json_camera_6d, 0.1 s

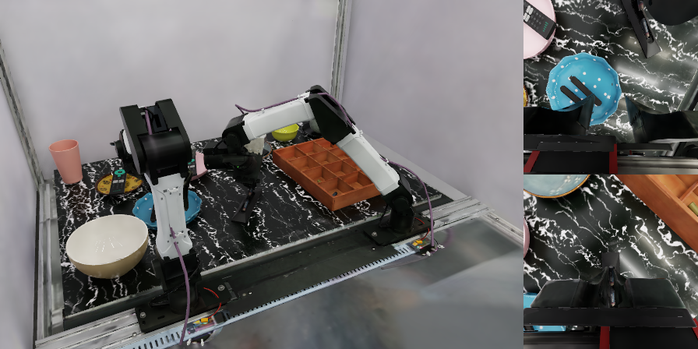R -29 29 1237, 21 24 95, 96 15 -25, 9. L -229 70 1111, 49 34 80, 74 33 -59, 62. Camera 705, 0 -86 -51
{"right": {"position": [-0.029, 0.029, 1.237], "rotation": [0.202, -0.960, 0.196, 0.957, 0.150, -0.249], "gripper": 0.009}, "left": {"position": [-0.229, 0.070, 1.111], "rotation": [0.467, -0.879, 0.094, 0.737, 0.328, -0.591], "gripper": 0.062}}

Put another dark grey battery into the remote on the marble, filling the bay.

{"right": {"position": [-0.028, 0.027, 1.237], "rotation": [0.180, -0.972, 0.154, 0.962, 0.141, -0.234], "gripper": 0.000}, "left": {"position": [-0.229, 0.070, 1.111], "rotation": [0.466, -0.880, 0.094, 0.737, 0.327, -0.591], "gripper": 0.062}}
